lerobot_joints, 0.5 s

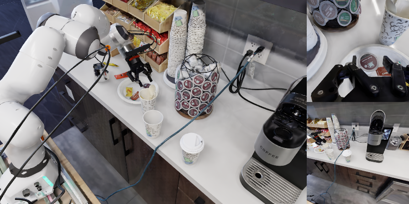R joints 16 53 15 -77 -55 91 -40, 633 118 64, -2 -78 -63, -100 2 0, 62. Camera 13 -649 863, 48 55 -69, 75 -66 0
{"j1.pos": 15.7, "j2.pos": 52.7, "j3.pos": 15.4, "j4.pos": -77.4, "j5.pos": -55.0, "j6.pos": 91.5, "j7.pos": -39.5, "grip.pos": 70}

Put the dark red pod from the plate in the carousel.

{"j1.pos": 14.5, "j2.pos": 51.6, "j3.pos": 15.5, "j4.pos": -80.5, "j5.pos": -55.5, "j6.pos": 94.4, "j7.pos": -38.9, "grip.pos": 71}
